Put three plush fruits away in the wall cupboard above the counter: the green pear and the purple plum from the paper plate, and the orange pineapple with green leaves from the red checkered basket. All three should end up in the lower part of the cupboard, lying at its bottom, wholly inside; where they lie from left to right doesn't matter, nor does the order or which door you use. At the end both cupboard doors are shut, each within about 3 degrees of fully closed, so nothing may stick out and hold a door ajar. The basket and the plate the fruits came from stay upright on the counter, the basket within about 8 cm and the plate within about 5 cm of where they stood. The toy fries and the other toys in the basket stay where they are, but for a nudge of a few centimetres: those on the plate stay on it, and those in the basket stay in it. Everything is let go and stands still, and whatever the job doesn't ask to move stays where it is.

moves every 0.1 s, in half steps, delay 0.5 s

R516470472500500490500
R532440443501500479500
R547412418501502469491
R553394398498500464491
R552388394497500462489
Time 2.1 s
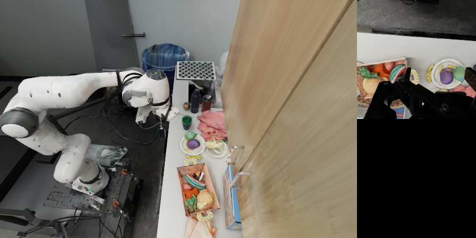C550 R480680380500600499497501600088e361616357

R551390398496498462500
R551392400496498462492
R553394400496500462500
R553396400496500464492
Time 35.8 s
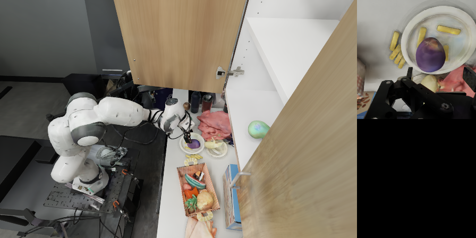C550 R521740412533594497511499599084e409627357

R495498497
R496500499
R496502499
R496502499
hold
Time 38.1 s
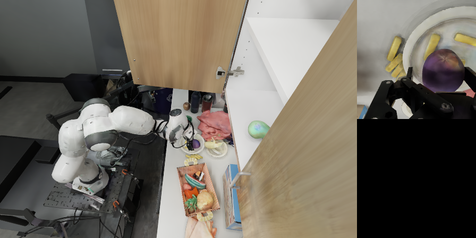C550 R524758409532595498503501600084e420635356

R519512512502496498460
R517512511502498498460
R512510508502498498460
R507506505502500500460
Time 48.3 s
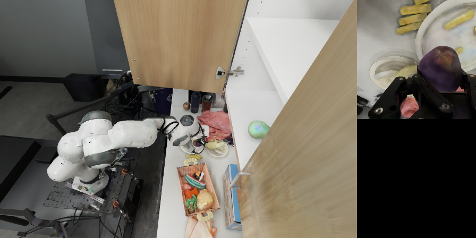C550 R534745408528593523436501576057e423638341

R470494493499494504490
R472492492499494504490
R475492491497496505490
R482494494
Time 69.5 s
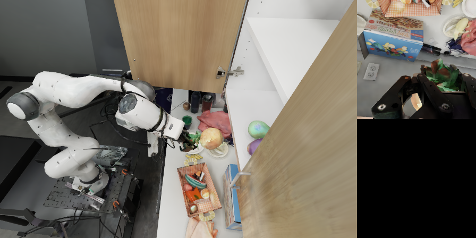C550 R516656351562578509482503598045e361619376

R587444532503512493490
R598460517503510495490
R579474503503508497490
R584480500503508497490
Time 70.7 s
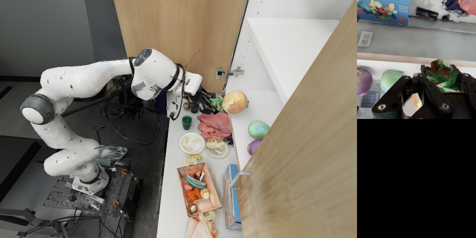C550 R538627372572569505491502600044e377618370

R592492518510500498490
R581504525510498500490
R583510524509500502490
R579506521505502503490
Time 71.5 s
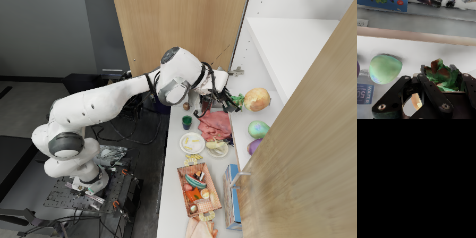C550 R559626373574567505491502600044e402624343

R529508510
R521508510
R514508509
R512510508
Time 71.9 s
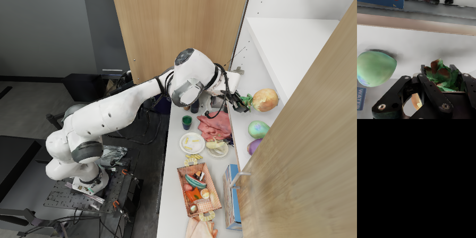C550 R568628374573568507491500600044e414631342

R512512508
R512512510497504497490
R512512510497504497490
R510508510497504497490
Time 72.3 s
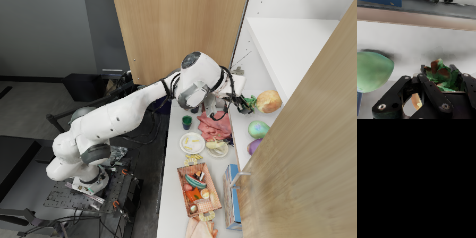C550 R573630375573568508490499600044e418634342

R509502512497504495490
R507498513497504495534
R507496513497504495534
R507498513497504495534
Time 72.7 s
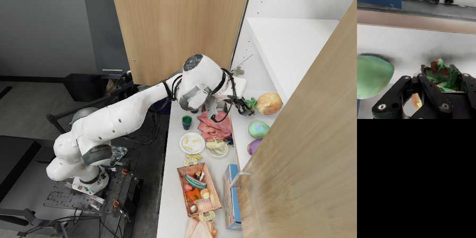C550 R574632374572569508490498600044e419635342

R507498511497504495527
R505500511497504497518
R501500506498504498509
hold
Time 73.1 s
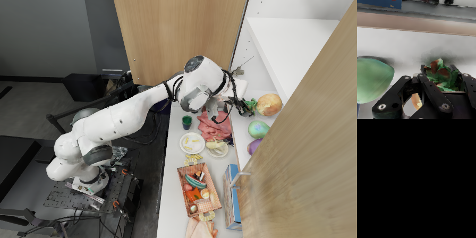C550 R574633374572569508490498600048e420636342

hold
R499498496
R497498497
R498498498
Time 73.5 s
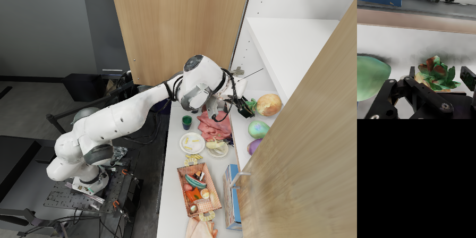C550 R575633376573568507491499600078e420636342

hold
hold
hold
hold
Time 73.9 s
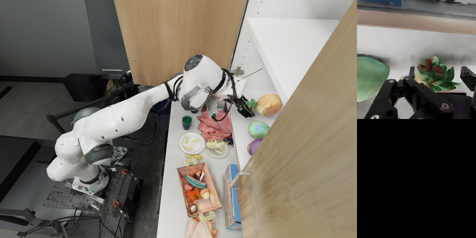C550 R575633376573568506492500600078e420636343

hold
hold
R475486499
R451470499
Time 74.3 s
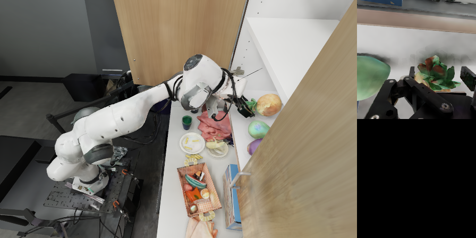C550 R575633376573568506492500600078e420635343

R415454495
R387446491
R382456488
R388476484
R405496487494498501500
R419506485494498501500
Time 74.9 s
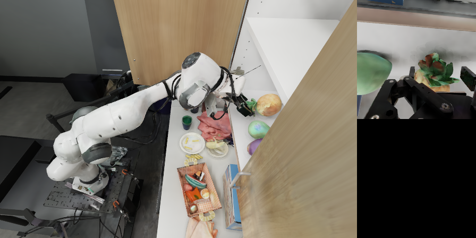C550 R573630376574567505493500600078e417633343

R427512484492498502500
R431510483492498502500
R433506484492500500500
R434500482489500498500
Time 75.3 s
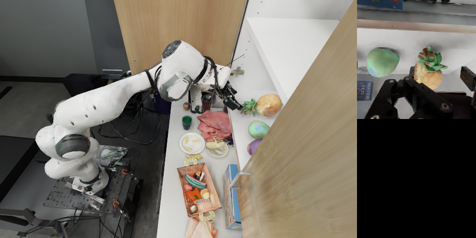C550 R558620374574567507493497600078e402624344

R422496481489500496500
R411494485491500498500
R380490494493500497495
R357488503493500497495
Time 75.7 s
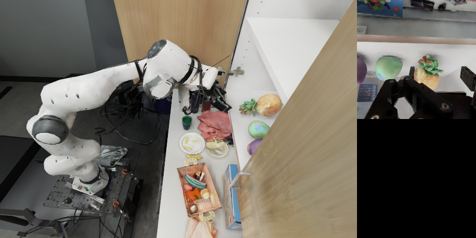C550 R547619372573568509492495600078e388619355

R336490520495502495488
R325494535494504493492
R321502551494504493484
R321508559494506493490
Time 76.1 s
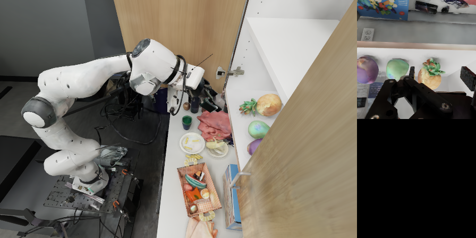C550 R536617369574567506495497600077e376618369

R323512562494508493482
R328514563496510493490
R332514563498510492481
R336514564498510492490
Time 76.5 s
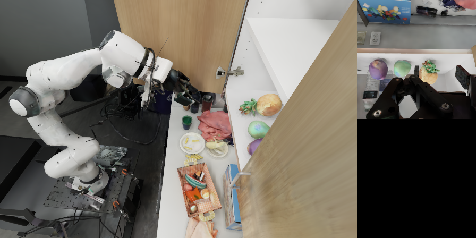C550 R514611370576565503498498600063e357622382

R337512561499510494482
R341512560499512494490
R343510558497514495482
R344508556495514495490
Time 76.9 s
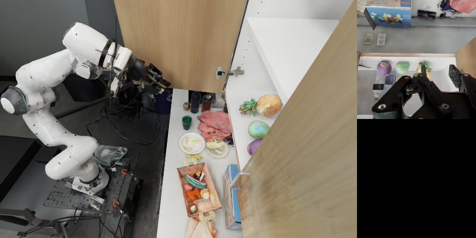C550 R487607379580560497503500600043e335634392

R352506564495516495483
R359502575493520495491
R385496600493526497488
R406488622494532499500
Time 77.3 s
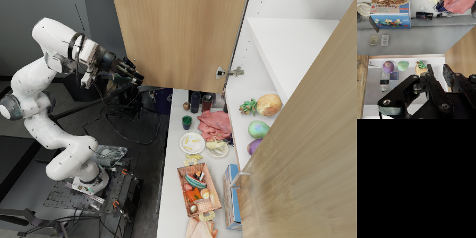C550 R460605388583555494508498600023e318651397

R447482639493536504500e546492549
R481478644493538506500e572460557
R514476634494538508500
R532472624494536510500
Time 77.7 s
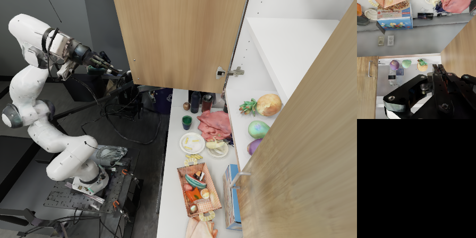C550 R434603398585551488516497599004e308667399

R562470611494536512500
R581470605497536513500
R611474582497534513500
R629478563499534513500
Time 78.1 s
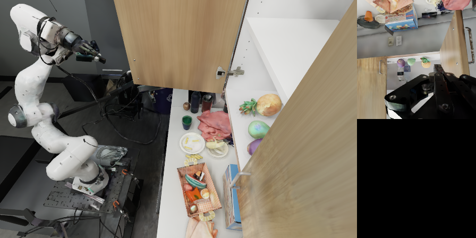C550 R419601418584548475531496595000e309672404

R631480542498528511500
R622484532498524511500
R594486524498516511500
R568488521500510510500
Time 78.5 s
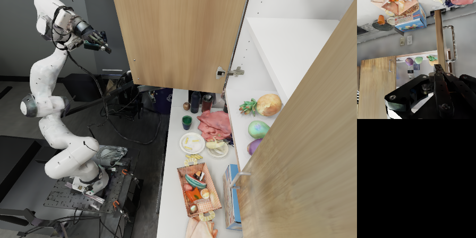C550 R424599434578547458549496587000e323667414

R543490517500502510500
R525492513503498512500
R516496509503496512500
R516500507501494512500
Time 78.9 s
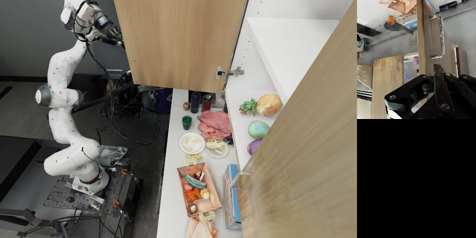C550 R440598440569547445563497578000e343659421

R520502506500494510500
R521504503500496510500
R519502502500496510500
R514498499499498506500
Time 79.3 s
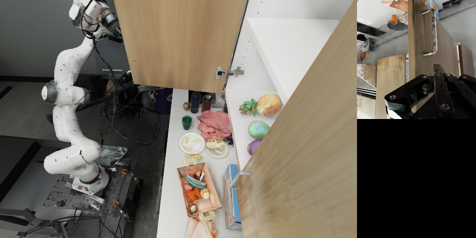C550 R445596442567547442567497574000e351655421

R510496500
R504498499
hold
hold
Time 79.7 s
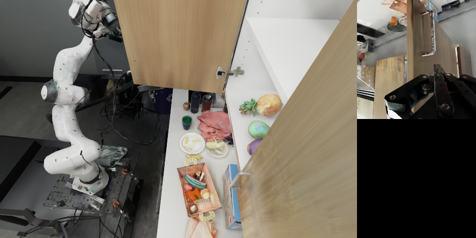C550 R446597442566549443566498575000e352653420

hold
hold
hold
hold
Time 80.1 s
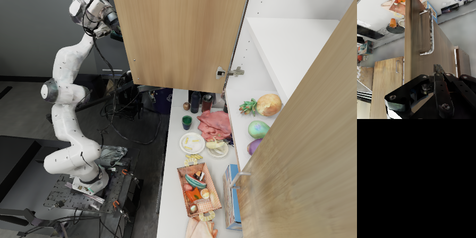C550 R448596442566551444565499576000e354650419

hold
hold
hold
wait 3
R500496498
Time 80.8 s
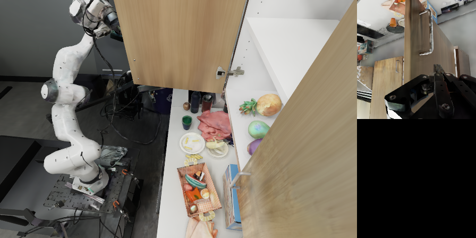C550 R447596443566550444565500576000e354651419

R500496500
hold
hold
hold
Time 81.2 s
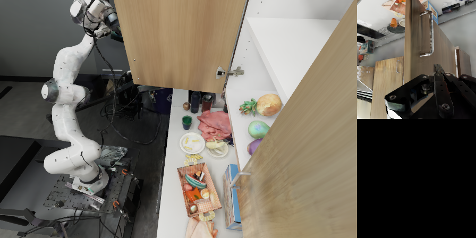C550 R447597442565550443566500576000e354651419

hold
R512498479
R521498456
R525500429502496500500
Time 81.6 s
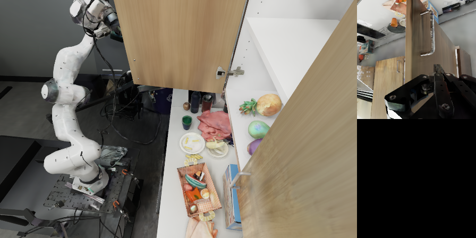C550 R447597442565550443566500575000e354651419

R523506411
R506512392502490502500
R493516379502488502500
R487518359502486502500
R488522349500484502500
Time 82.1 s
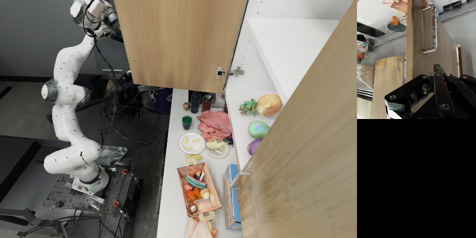C550 R449595439565549443566500575000e353652420

R498524345500484502500
R506526343500484502500e413510460
R519526346500484502500e429500457
R528526350500482502500
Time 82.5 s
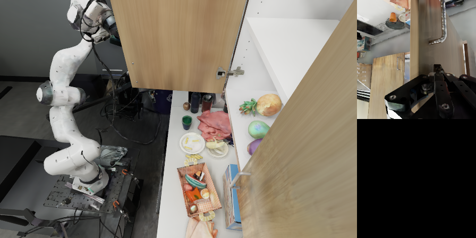C550 R452594424568550446562500578000e345655419

R539526356500482502500
R548524360500482502500
R562522367501480504500
R574520373501480504500
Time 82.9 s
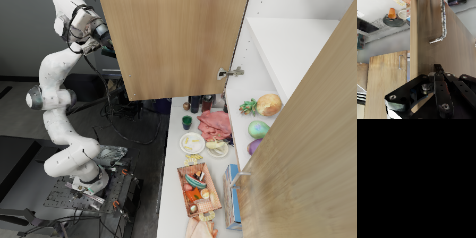C550 R451593400572550452555499583000e333657415

R586518380503478503500
R595516386503478503500
R607516394505476505500
R615514402505474505500e535402408
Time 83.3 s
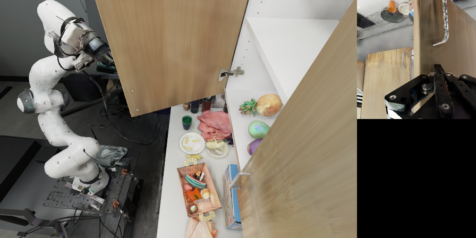C550 R455594376576549457549500587000e327655410

R624512413507474503500e545400402
R629510420507474503500
R632510429507474503500
R634506439505476503500
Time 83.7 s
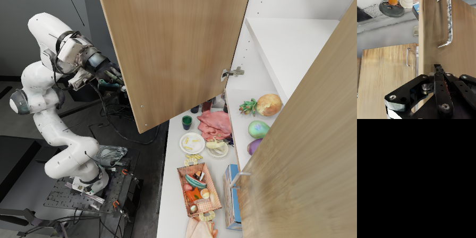C550 R464595354579548462543501590000e328646403

R637500451507476503500
R638498459507476503500
R639496469506476501500
R637496473506476501500
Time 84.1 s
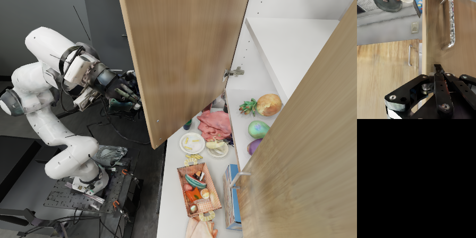C550 R477596336581549469535502594000e334634392

R633496482508478500500
R631496489508478500500
R628494496508478498500
R625494500508478498500
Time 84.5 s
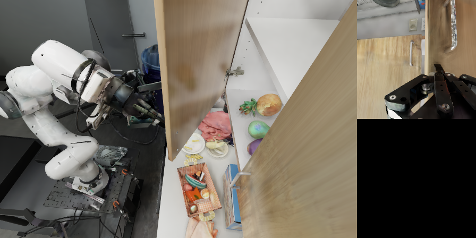C550 R493597324583550474528503596000e344625381

R620494506508480498500
R617494509508480498500
R612494514508482498500
R609494519508482498500
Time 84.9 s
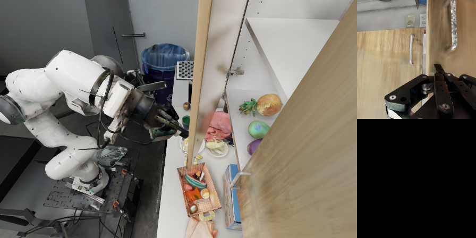C550 R507597316584551480522503598000e355619370

R604496524508484498500
R598496525506484499500
R591498529506486499500
R585498530506486499500
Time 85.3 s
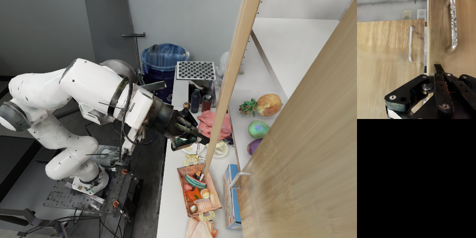C550 R520597311585551485516503599000e366616362

R576500530504488501500
R573500531504488501500
R565502533504490501500
R558504532505490503500
